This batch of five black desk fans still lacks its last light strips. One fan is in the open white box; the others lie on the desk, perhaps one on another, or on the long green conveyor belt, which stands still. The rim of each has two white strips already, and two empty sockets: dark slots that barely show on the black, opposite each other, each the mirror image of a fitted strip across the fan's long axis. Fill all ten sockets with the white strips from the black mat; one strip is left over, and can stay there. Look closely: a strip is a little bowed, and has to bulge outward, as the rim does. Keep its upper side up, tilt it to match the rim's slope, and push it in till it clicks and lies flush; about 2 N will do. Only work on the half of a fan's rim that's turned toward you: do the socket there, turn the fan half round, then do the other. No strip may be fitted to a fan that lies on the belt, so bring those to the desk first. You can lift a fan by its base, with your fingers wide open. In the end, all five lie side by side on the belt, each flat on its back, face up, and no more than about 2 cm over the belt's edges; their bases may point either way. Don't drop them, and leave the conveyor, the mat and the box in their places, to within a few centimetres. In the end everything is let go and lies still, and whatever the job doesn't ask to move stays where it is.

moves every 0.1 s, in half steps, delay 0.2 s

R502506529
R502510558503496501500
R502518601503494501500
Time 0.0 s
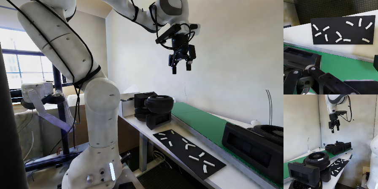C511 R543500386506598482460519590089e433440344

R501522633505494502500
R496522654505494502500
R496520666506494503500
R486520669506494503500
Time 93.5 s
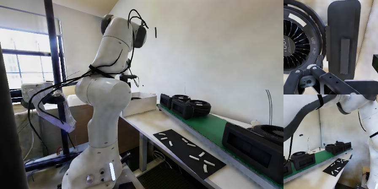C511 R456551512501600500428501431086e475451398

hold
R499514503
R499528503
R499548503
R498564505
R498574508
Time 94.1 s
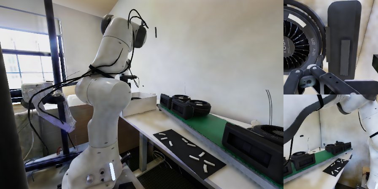C511 R456553512500600500428500431086e475451399

R498578510
R497572511
R497566511
R495552512
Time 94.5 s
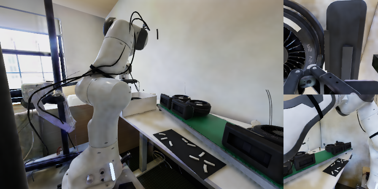C511 R456563511498600500428499430086e477453401

R495544512
R495534512
R495528512
R495526512500504496500
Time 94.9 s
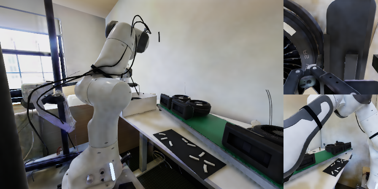C511 R456569511498600500429498429086e478456404

R497524511500504496500
R497522511500504496500
R498522513502504495500
R496518514502502495500
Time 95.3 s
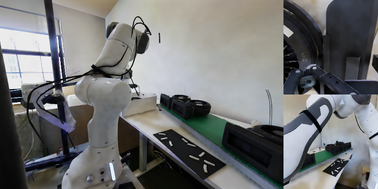C511 R456571511497600499429498430086e478457404

R495514512502502495500
R494512510500502496500
R496512509500504496500
R497512511500504496500
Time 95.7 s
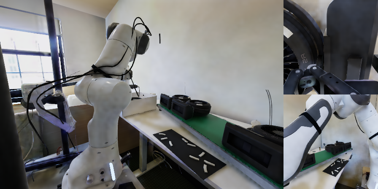C511 R456572511498600500429498430086e479457405

R497510511
R497506511
R498500510
R500498509
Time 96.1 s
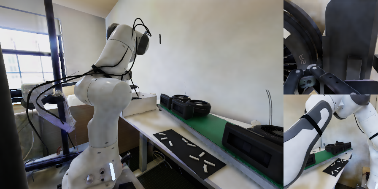C511 R456574511500600499428499430086e478458406

R503498505
hold
hold
hold
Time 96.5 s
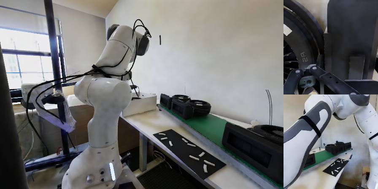C511 R456574513499600500428500431086e479458406

hold
R500498496
R500498496
hold
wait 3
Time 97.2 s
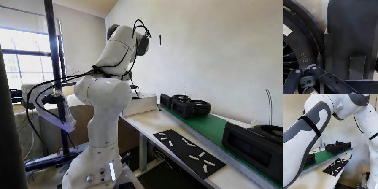C511 R456574513499600500428499431086e479459407

R500498500500498500479
R500498500500498500479
R500498500500498500483
R500494500502500499487
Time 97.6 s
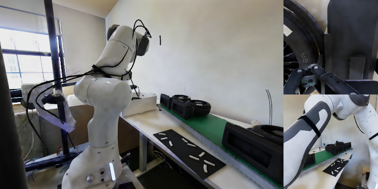C511 R456573512500600499428499431078e479459407

R500494500502500499487
R500494500502500499487
R500494500
R500494500
R500494500
R500494500
R502480504504500498490
R501464506505498497490
R501438511506498494490
R502414512508498494490
R505390509506500494490
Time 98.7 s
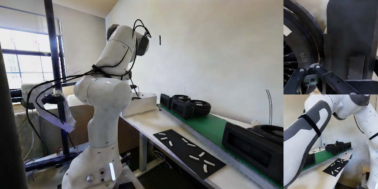C511 R455572513500600500428500431078e478457406

R506376503
R504358500
R504346495
R504338495
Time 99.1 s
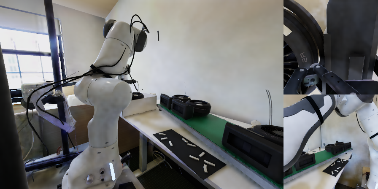C511 R455557514504600502428505431078e475453401

R504336495
R503342494503496505490
R504348491503496505490
R512374471501492506490
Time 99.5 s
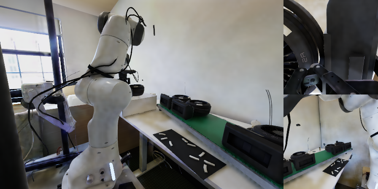C511 R456535513505600503427506432078e471448395

R517396452501490506490
R534432419500486504490
R549458388499482503490
R568480352500478500490
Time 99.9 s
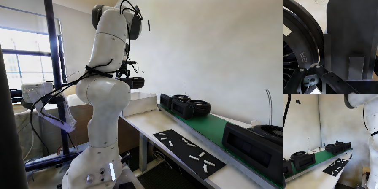C511 R457519509503600503429505430078e466443386

R584492330501474497490
R599496320504472495490
R610494319508472494490
R620492325511472494490
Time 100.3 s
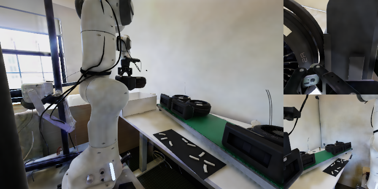C511 R466517488500600499439499421078e456438370

R623492332513470495490
R626494346512468498490
R626494358512466498490
R619496384512466501490
